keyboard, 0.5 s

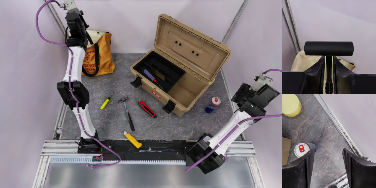R 490 705 358, 43 59 69, 85 1 -53, 56. L -365 547 793, -32 -1 95, 94 -13 32, 11. Camera 954, -2 87 49, 100 3 0

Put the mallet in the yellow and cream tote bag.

L> a7 f2 w13 i1 e1 j2 x11
